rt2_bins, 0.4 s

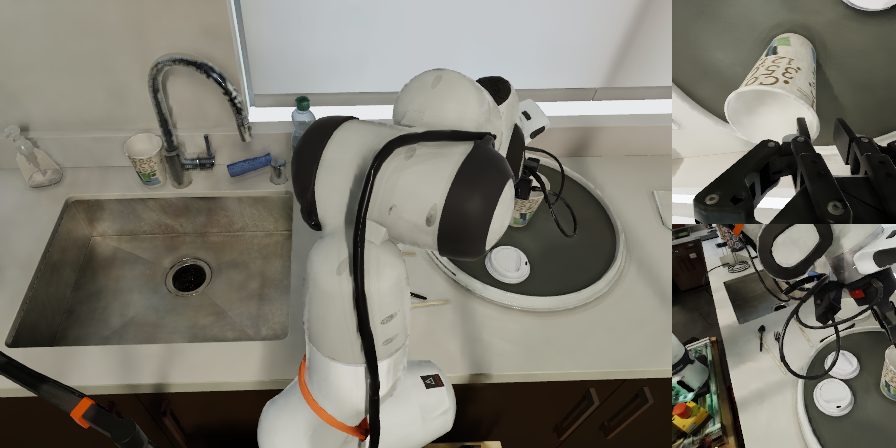R 541 -358 146, 33 -39 -86, 49 85 -20, 28. Camera -241 36 913, 65 -2 -76, -4 -100 0

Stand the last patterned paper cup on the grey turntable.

0 129 166 130 127 127 144 175
